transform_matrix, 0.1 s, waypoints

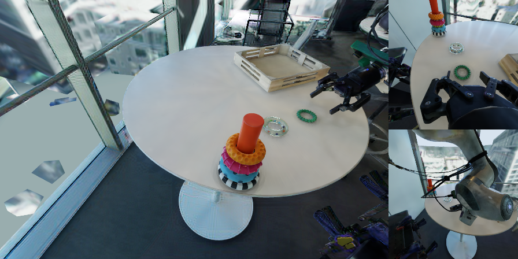R 524 -78 49, 20 79 -58, 97 -24 1, 88. Camera 291 530 438, 61 -34 -71, -49 -87 0
matrix: 0.135 0.970 0.204 0.524 0.560 -0.244 0.791 -0.078 0.817 0.007 -0.577 0.049; gripper: 0.088

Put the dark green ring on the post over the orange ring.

matrix: 0.120 0.978 0.170 0.523 0.559 -0.209 0.802 -0.084 0.820 -0.001 -0.572 0.042
